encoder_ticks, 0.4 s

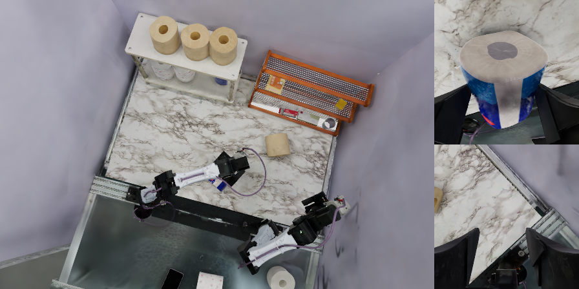R joints -44 58 83 -71 0 0, 162 -456 299, 50 -48 -72, -69 -72 0, 69. L joints -58 122 107 -69 -3 -30, 210 -47 89, 11 -6 -99, -48 -88 0, 89. Camera 98 -43 1522, 17 4 -98, 25 -97 0
1546,2707,2996,1238,2046,2049,69,1384,3436,3269,1266,2010,1710,89

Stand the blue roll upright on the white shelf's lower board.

1546,2707,2996,1238,2046,2049,67,1383,3458,3480,1075,2007,1715,70
